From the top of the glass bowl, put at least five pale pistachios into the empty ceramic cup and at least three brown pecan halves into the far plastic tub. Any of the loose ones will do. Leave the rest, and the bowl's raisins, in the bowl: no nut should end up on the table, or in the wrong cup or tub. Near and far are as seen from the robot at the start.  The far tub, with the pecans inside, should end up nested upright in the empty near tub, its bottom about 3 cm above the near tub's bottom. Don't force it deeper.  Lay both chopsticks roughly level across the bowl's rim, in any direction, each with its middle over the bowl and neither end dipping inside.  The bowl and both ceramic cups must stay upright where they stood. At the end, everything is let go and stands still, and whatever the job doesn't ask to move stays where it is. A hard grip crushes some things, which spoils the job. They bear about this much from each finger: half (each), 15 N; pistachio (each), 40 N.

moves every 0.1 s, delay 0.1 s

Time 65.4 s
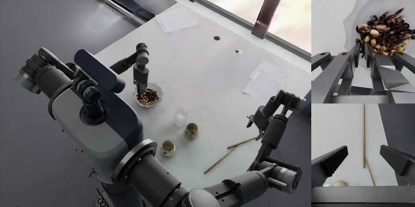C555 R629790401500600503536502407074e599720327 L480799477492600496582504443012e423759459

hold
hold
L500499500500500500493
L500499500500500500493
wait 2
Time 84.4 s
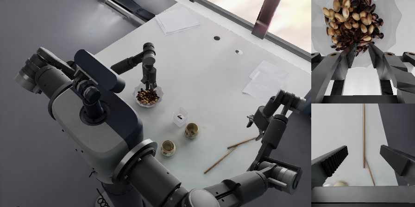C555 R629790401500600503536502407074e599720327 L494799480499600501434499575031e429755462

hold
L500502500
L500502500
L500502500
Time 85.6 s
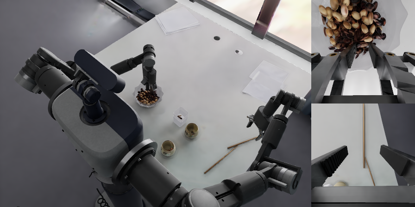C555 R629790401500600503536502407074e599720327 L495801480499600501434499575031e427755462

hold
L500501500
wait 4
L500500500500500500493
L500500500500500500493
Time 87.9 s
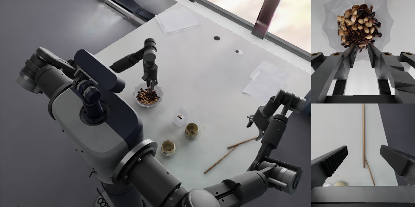C555 R629790401500600503536502407074e599720327 L496790478499600501434498575026e434751463

hold
L509498494e506496500
L532494476498501499500e520488499
L556489455497502498500e536477497
L568483438498502498500e547467494
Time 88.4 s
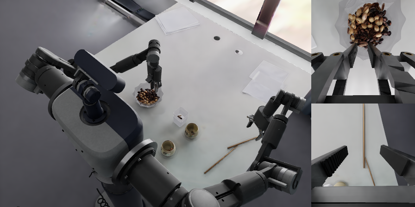C555 R629790401500600503536502407074e599720327 L505789471500600499433501575026e439748462

L568480428e552459491
L559480429501501500500e550454488
L546482437502499501500e544456485
L532486454503498501500e533463486
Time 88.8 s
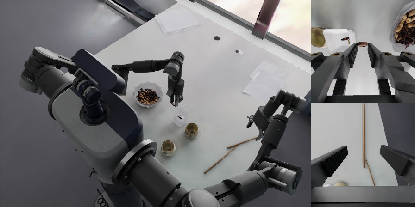C555 R629790401500600503536502407074e599720327 L533782438500600497432502574026e459731458

L518491473503499500500e520476491
L507495491e507491496
L502498499
hold
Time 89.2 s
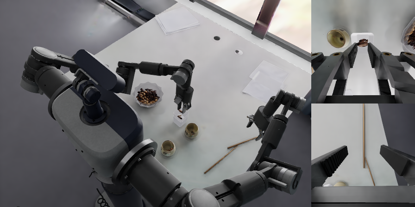C555 R629790401500600503536502407074e599720327 L538779431500600500432500573026e466723455

hold
hold
L500512500e497506499
L500536499e492516498
L498542499e491518498
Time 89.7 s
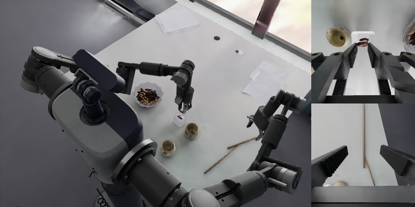C555 R629790401500600503536502407074e599720327 L539782431502600500431501573026e466724455

L496522500e495510499
L497505500
hold
hold
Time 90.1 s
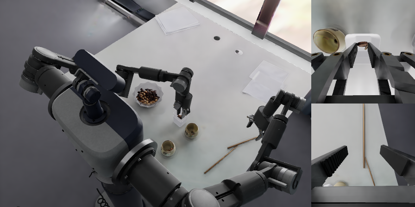C555 R629790401500600503536502407074e599720327 L538791431500600499431501573026e464728454

hold
L500500501500500500507
L501499501500500500507
L501493501500500500506
L500488500
L501483500
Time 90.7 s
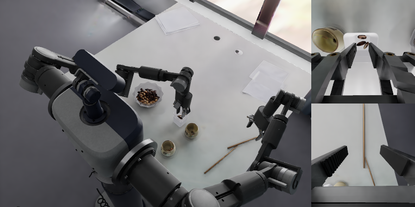C555 R629790401500600503536502407074e599720327 L537789432500600501432499573031e464727455

L501480500
L501475500
L501471500
L502482500
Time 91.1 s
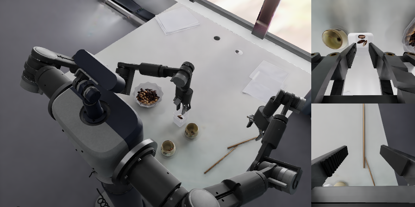C555 R629790401500600503536502407074e599720327 L537779432500600500432499573031e466724455

L502494500
hold
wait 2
L498502504499501500500e497504501
L490505516498503499500e488516505
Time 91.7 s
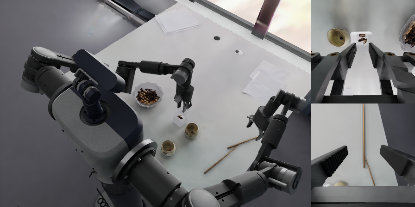C555 R629790401500600503536502407074e599720327 L538777432500600500432500573031e466723456

L478509533498505498500e476531508
L464515550498506499500e464542510
L450521561498504499500e455547509
L436524567499501500500e447549506
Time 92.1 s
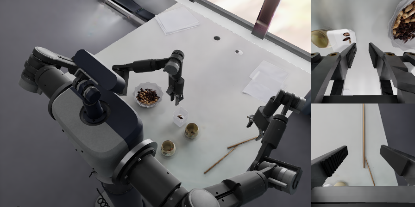C555 R629790401500600503536502407074e599720327 L524782452503600498440503580031e453738459

L425525567501500501500e445545503
L424522559502499502500e448538500
L433518544501498503500e458527499
L457511525501498502500e474516499
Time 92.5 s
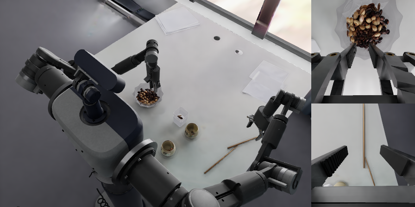C555 R629790401500600503536502407074e599720327 L494790477500600500441500581031e435752460

L483505509e489506499
L497501501
hold
hold
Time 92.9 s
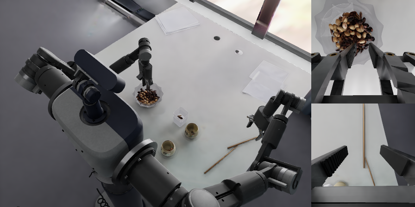C555 R629790401500600503536502407074e599720327 L489791480500600501439499579031e429756460

hold
L500507500e497502500
L500519499500499500500e490505500
L499522498e489506501
L498512499e494503501
L498503500
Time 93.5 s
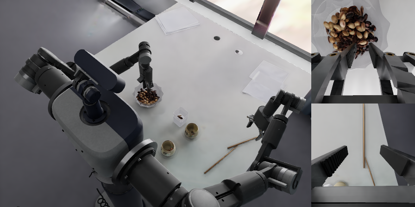C555 R629790401500600503536502407074e599720327 L490797480500600501439499579031e427757460

hold
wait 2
L499501500500499501494
L499502500500499501494
L499502499499499500495
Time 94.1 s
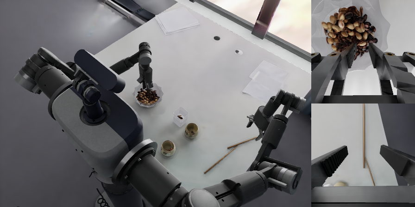C555 R629790401500600503536502407074e599720327 L489797480499600501438499579028e426757460

L499502499
L499502500e496498506
L499502500e496498508
L498502502
